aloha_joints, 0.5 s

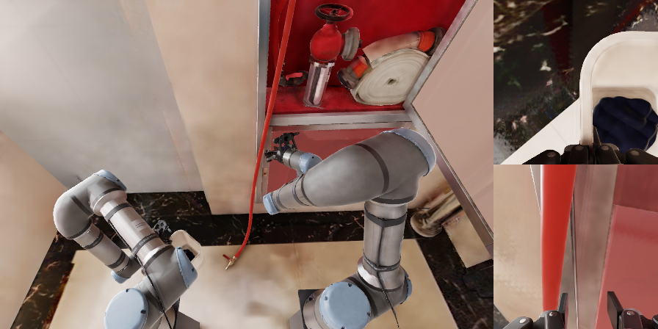R joints -67 -116 -128 29 92 -2, 636 -158 744, 74 35 -58, 43 -90 -1, 40. L joints -44 -174 -114 16 72 85, 430 424 203, 20 -24 -95, -64 -77 6, 5. Camera -87 -44 1570, 62 0 -79, -3 -100 -2
[-0.770, -3.029, -1.988, 0.273, 1.259, 1.485, 0.06, -1.174, -2.033, -2.228, 0.500, 1.610, -0.027, 0.46]

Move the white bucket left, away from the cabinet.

[-0.768, -3.085, -1.941, 0.276, 1.255, 1.488, 0.52, -1.175, -2.065, -2.163, 0.467, 1.610, -0.028, 0.46]
